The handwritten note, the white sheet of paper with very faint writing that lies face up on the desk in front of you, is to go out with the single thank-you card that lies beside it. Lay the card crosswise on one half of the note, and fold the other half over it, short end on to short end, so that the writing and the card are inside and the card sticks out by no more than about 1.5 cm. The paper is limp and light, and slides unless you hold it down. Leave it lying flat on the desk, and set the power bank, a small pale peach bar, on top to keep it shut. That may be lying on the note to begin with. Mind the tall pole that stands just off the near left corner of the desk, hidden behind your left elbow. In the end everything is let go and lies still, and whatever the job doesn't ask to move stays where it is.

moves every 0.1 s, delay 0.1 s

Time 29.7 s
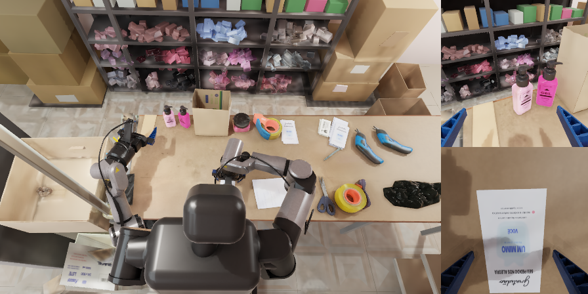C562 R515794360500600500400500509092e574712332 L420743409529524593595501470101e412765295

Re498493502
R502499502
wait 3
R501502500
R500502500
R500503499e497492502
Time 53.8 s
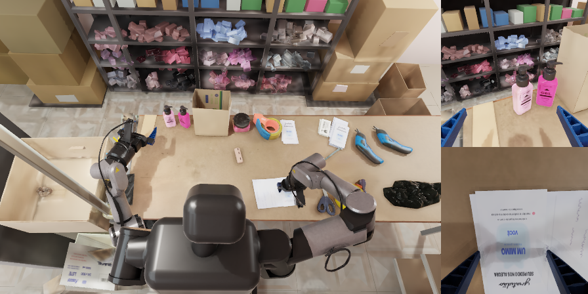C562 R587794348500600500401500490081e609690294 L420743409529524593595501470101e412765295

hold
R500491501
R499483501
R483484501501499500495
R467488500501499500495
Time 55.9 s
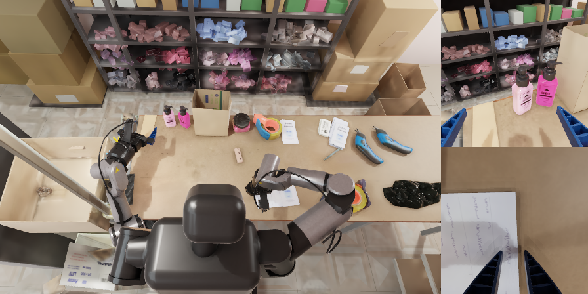C562 R549793344501600501401501489024e600696312 L420743409529524593595501470101e412765295

R499503500500500500475
R499501500500500500475
R499501500500500501489
R499501500500500501493
R500500500500500500494
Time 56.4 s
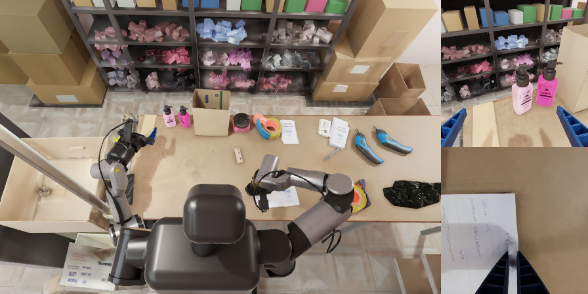C562 R548795344500600501401500489007e600696312 L420743409529524593595501470101e412765295

R501500500500500500493
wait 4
R501491500500500501493
R502482500500500502493
R507472503500500508493
R512466503499500514493
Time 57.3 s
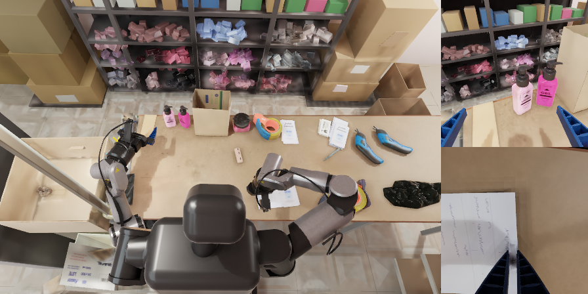C562 R549790343496600499401496488007e602694308 L420743409529524593595501470101e412765295

R522466507500502515493
R526470506500502515493
R531476505500503515493
R535481505499503515493
R538487505499502515493
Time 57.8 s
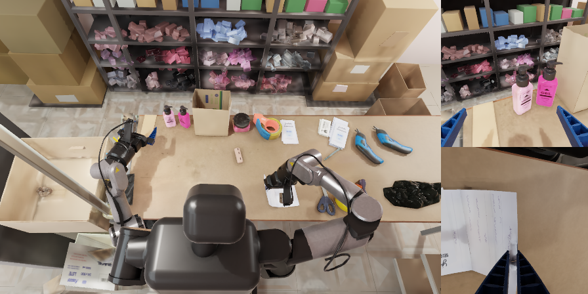C562 R560775345468595496406468487007e610688291 L420743409529524593595501470101e412765295

R540491505499502514493
R541499503498502514493
R540504503497502515493
R538512502497502511493
R537516503498502508493
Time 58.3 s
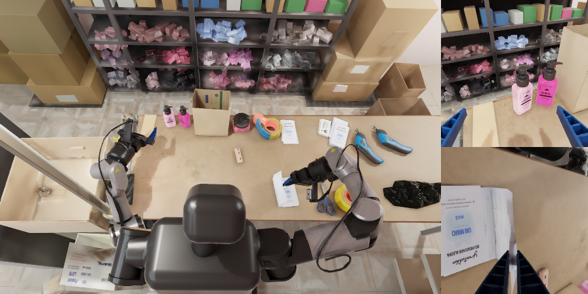C562 R579772347444582494418443489007e611691291 L420743409529524593595501470101e412765295

R532521502498501505493
R530527502
R522528501
R517528501
R510526500
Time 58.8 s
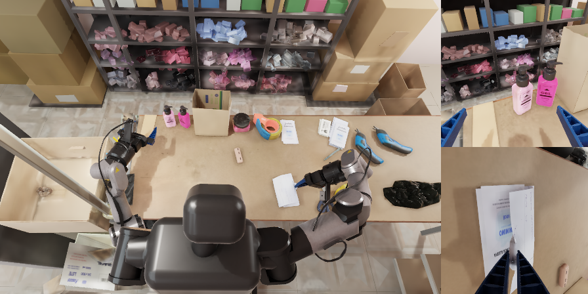C562 R594783349439579494422439490007e608703301 L420743409529524593595501470101e412765295

R506524499
R503517499
R502513499
R500506500
R499502500
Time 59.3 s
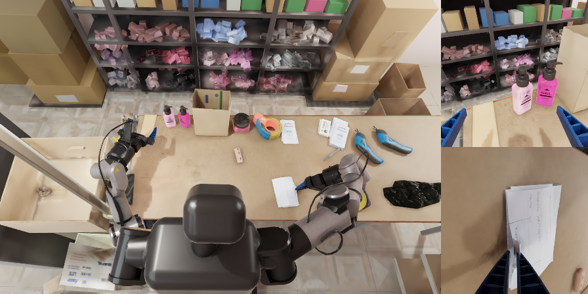C562 R597792349439579494421439491007e604710306 L420743409529524593595501470101e412765295

hold
hold
Re502502496
Re502502496
Re503502495
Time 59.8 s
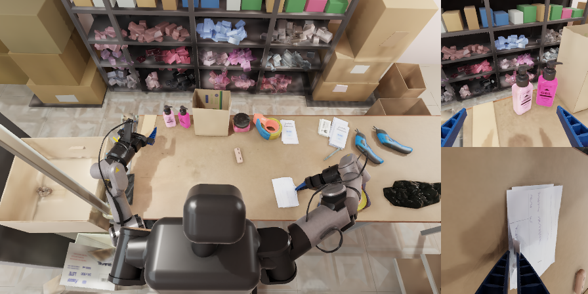C562 R597792349439579493421439491007e604710307 L420743409529524593595501470101e412765295

Re503502495
Re503502495
Re503502495
R500499500500500500515
R500499500500500500515
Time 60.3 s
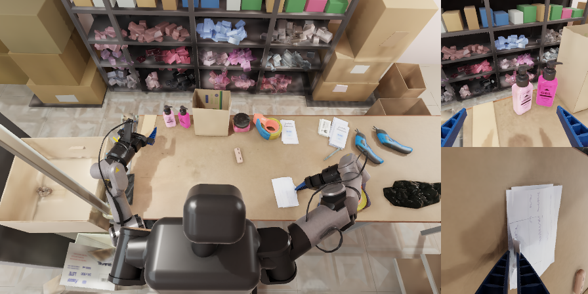C562 R597792349439579493422439491008e604710308 L420743409529524593595501470101e412765295

R502497500500500500512
R503495499
R506488500
R508483500
R493484509500499499500
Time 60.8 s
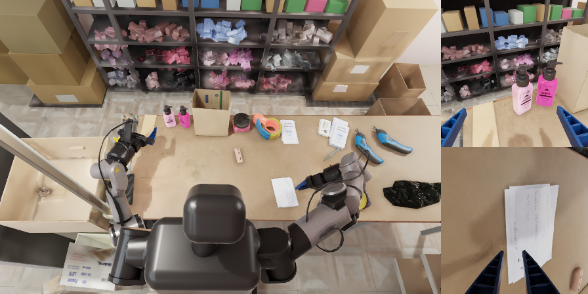C562 R598789349439579494421439491022e604707307 L420743409529524593595501470101e412765295

R477488518500499498500
R463493527502498493507
R459496529502498489507e504478492
R453495531503497488509e500487497
R452495534504497489506
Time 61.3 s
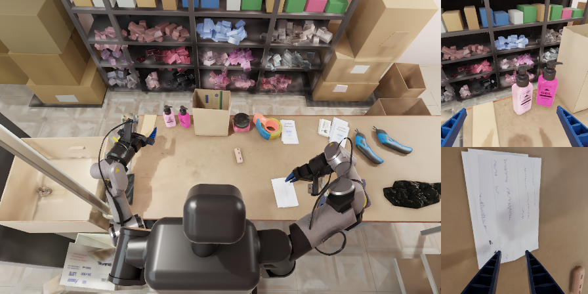C562 R584787359451587493414451491029e603697308 L420743409529524593595501470101e412765295

R453496531503497489508
R453497532503497488506
R454498530502497487509e480501526
R453498530502496487506e475505529
R451499530503496489508
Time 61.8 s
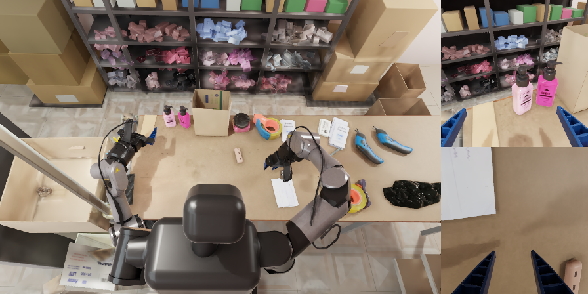C562 R562786375473596496405473487042e594693317 L420743409529524593595501470101e412765295

R453499530502497488506
R455498532502498487509
R455498532502497487506
R460500528502497489506e448512526
R464502525502499492500e451515519
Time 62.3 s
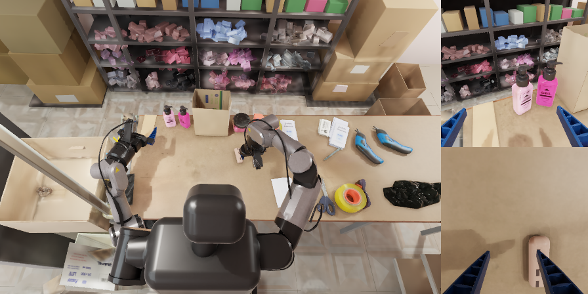C562 R539786390495600499402495482055e572695333 L420743409529524593595501470101e412765295

R473505516501500497500
R483505511
R494503505
R497502501
hold
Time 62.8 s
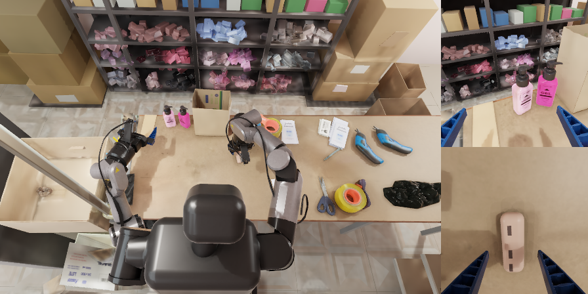C562 R529787396500600501402501481057e557700338 L420743409529524593595501470101e412765295

hold
hold
hold
R500503500
R500506500
R500507501
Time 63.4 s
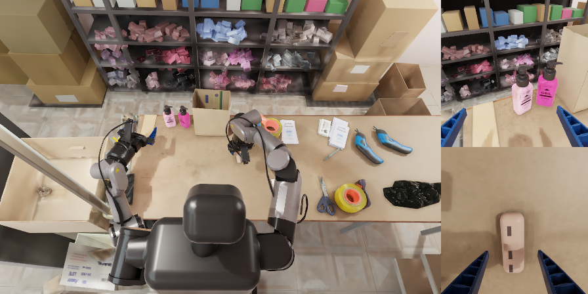C562 R529788396500600501402500482057e557700338 L420743409529524593595501470101e412765295

R500508501
R501508501
R501508500
R501508501
R501508501
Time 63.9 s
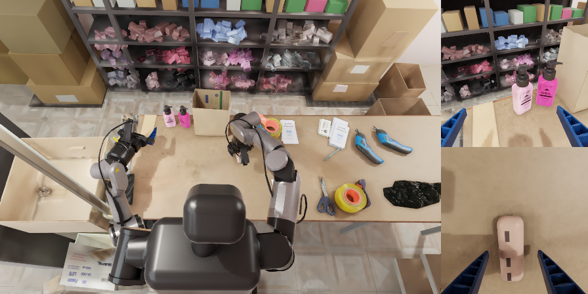C562 R529791396500600501402500482057e556702338 L420743409529524593595501470101e412765295

R502507500
R502504500
R501502500
hold
hold
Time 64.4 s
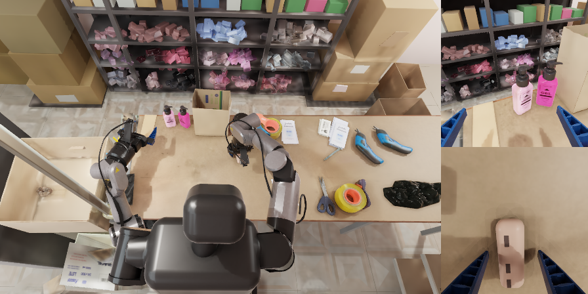C562 R529794396500600501402500482057e556704338 L420743409529524593595501470101e412765295

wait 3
R500500500500499500464
R500500500500499500464
R500500500500500500477
R500500500500500500492
R500500500500500500492
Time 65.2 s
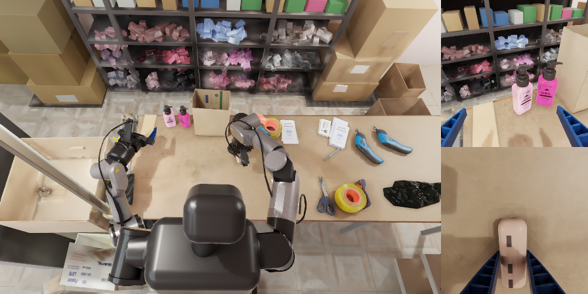C562 R529794396500600501402500481029e557703338 L420743409529524593595501470101e412765295

R500500500500500500492
R500491500
R500482500
R510476493
R518476485
R531484476
R536491470500502500490
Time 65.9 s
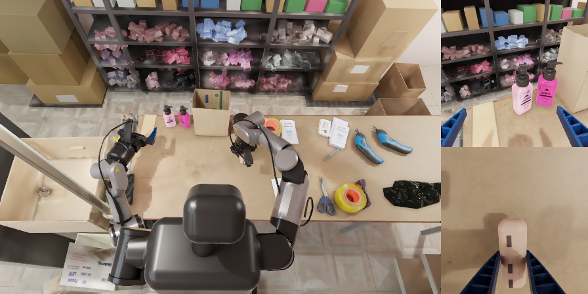C562 R534786391500600500402500481029e565697335 L420743409529524593595501470101e412765295

R540497465
R539498466500502500490
R540498465
R539498465501502500490e542498465
R539498465e540501463
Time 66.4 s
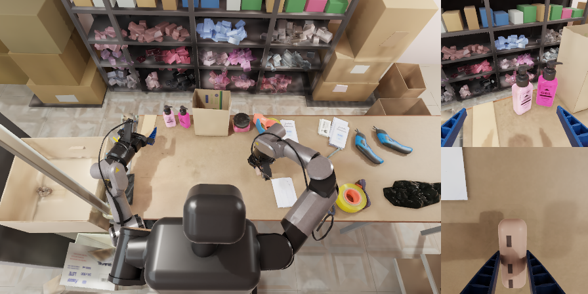C562 R554785374501600500401501484029e588690322 L420743409529524593595501470101e412765295

R538499464500503501490
R539499464500503500490
R539500465
R538502465499502500490
R538504465500503500490
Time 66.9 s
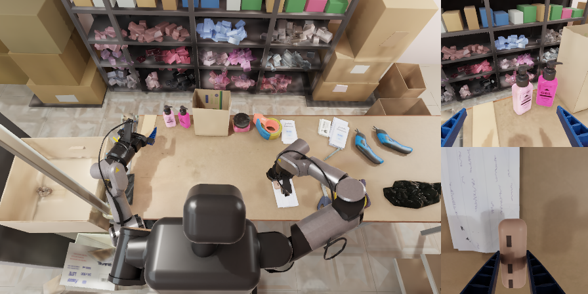C562 R574785356501600501401501487029e604688304 L420743409529524593595501470101e412765295

R529508473
R521511480
R510512491
R504513496
R501509500
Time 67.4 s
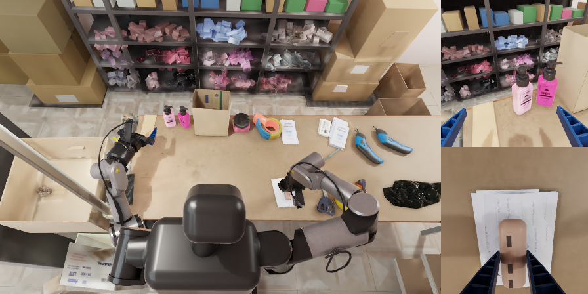C562 R585790347501600501401501489029e609688293 L420743409529524593595501470101e412765295

R501506500
R501502500
Re502505499
Re502505499
hold
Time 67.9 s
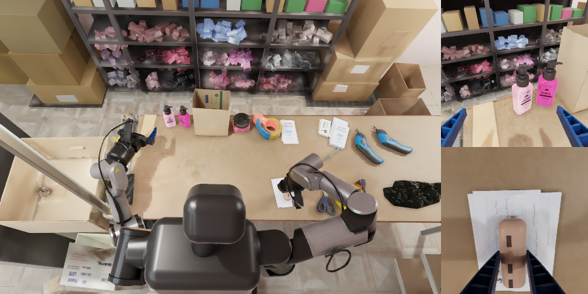C562 R584792347501600501401501488029e609689293 L420743409529524593595501470101e412765295

hold
hold
hold
hold
hold
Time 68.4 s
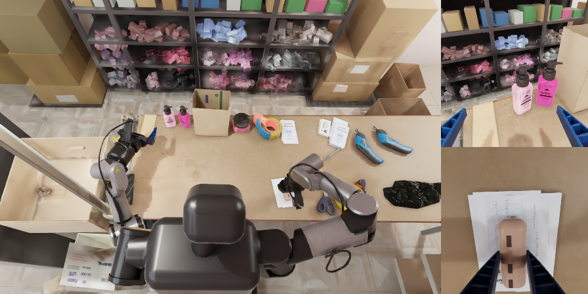C562 R585792347501600501401501489029e610689293 L420743409529524593595501470101e412765295

R500500501500500500524
R500500501500500500523
R500499500500500500516
hold
R500490500500500501505
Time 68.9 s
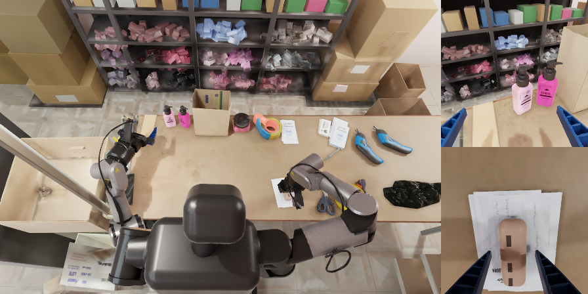C562 R585792347501600501401501489051e610689293 L420743409529524593595501470101e412765295

R500481500
R504466502500500500515
R506456502500500500513
R519457504502500500528
R530462503502500500522
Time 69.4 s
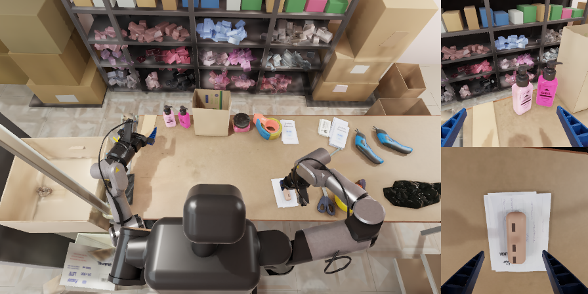C562 R587778346500600499401500489073e610686288 L420743409529524593595501470101e412765295

R529471501501501499523
R521479502501501500513
R510489501501500500506
R504496502
hold
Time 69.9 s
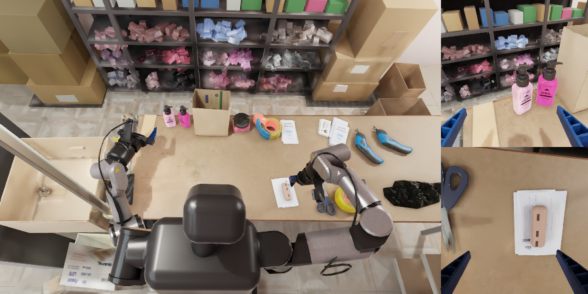C562 R597767346500600500401500489100e611684283 L420743409529524593595501470101e412765295

hold
hold
hold
hold
hold
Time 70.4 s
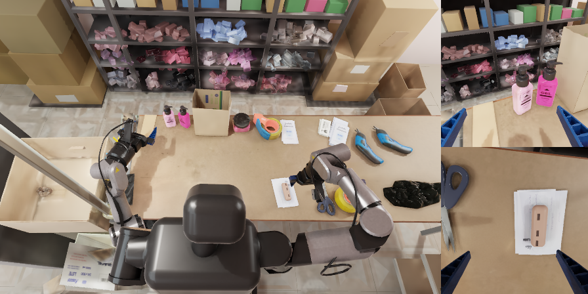C562 R597767346500600500401500489100e611684283 L420743409529524593595501470101e412765295

hold
hold
hold
hold
hold
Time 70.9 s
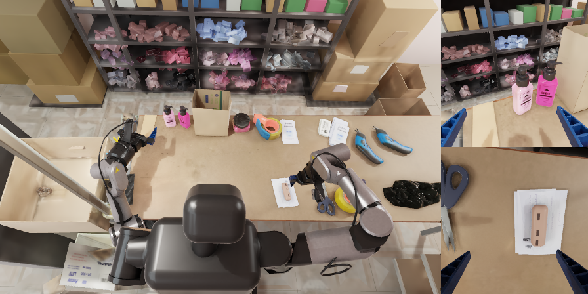C562 R597767346500600500401500489100e611684283 L420743409529524593595501470101e412765295

hold
hold
hold
hold
hold
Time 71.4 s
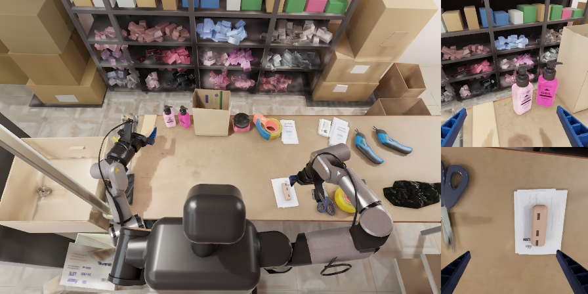C562 R597767346500600500401500489100e611684283 L420743409529524593595501470101e412765295

done
